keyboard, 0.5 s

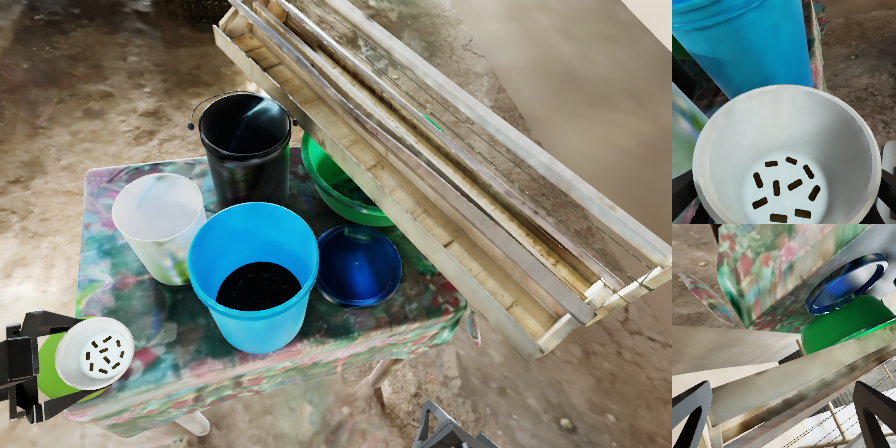R 215 556 71, 3 63 78, -84 -41 36, 89. L -250 554 148, 81 44 39, 30 25 -92, 76. Base. Camera 711, 9 83 56, 99 -11 0

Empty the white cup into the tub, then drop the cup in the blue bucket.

R> x1 L> d7 r72 w56 i11 e4 j12 x6
